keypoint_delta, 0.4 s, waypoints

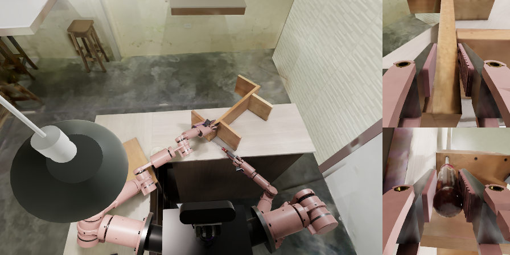R 234 1223 581, -67 7 74, -7 -100 2, 21. L 142 1080 732, 64 47 61, 69 0 -72, 21. Camera 1260, -1 84 54, 100 1 0

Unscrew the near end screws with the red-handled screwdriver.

R499500502499490499501510499 L501500499485500515514500485
